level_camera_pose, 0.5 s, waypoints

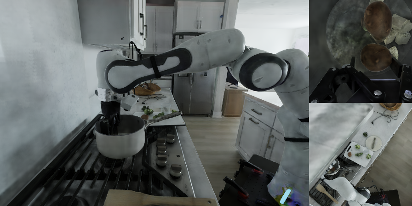R -172 330 561, -1 100 0, -12 0 -99, 68. Camera 421, 1 30 95, 100 -2 0
R457582390499600500488500401068

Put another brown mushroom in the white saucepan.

R457580390499600500488500401068
